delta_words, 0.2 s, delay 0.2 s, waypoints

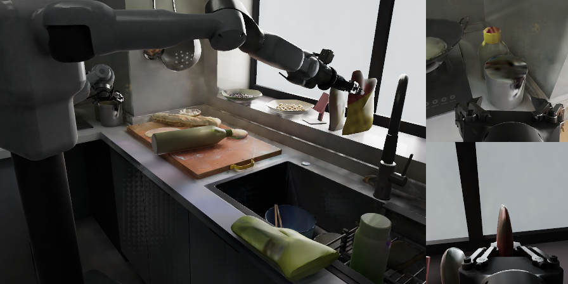R 527 282 1245, 82 38 43, 46 0 -89, 19. L -488 422 1610, -20 58 79, 97 0 25, 89. Camera 553, 0 35 94, 100 0 0

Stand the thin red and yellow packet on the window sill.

R down 10 tipaway 0 close 19 L down 1
